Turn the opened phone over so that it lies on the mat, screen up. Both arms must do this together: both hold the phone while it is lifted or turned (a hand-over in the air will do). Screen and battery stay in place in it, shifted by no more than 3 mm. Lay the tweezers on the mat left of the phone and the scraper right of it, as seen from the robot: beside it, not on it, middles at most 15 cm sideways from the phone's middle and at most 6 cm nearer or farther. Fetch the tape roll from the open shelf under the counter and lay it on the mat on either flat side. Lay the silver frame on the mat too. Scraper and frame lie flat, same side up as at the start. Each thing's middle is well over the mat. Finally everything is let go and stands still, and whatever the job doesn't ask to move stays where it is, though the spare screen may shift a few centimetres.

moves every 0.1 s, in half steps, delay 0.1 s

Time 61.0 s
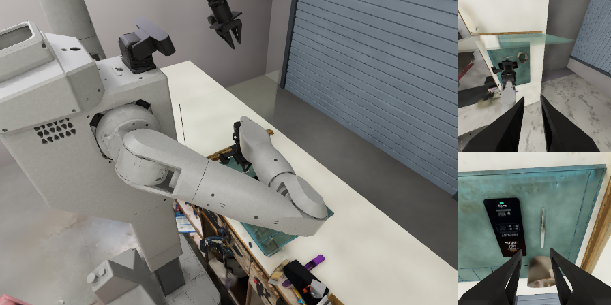C543 R514724462500600501453499588049e545663357 L506606501541591499578466552030e384516487

R564498367499532499500
R574494357500534497500e471448342
R576496344500536500500e455444332
R577498331500540500500e443438325
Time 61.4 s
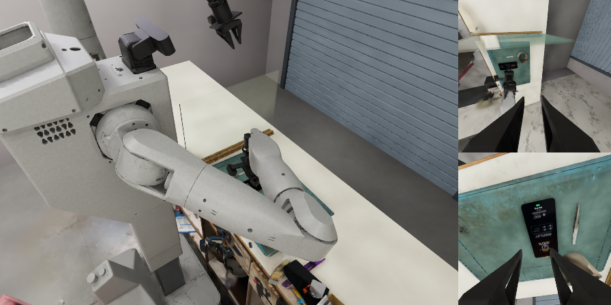C543 R523724443500600501467499594049e543655336 L506606501541591499578466552030e384516487

R576500327499540501500e431436328
R563500354497534500500e440444359
R564498353497534500500e434440365
R549498382497528500500e446450396
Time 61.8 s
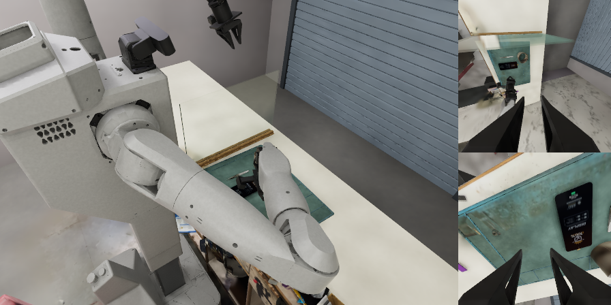C543 R533724423500600501482499598049e537648316 L506606501541591499578466552030e384516487

R549500380499528499500e442448400
R535500414500520500500
R536500409499520501500
R524498439499514501500
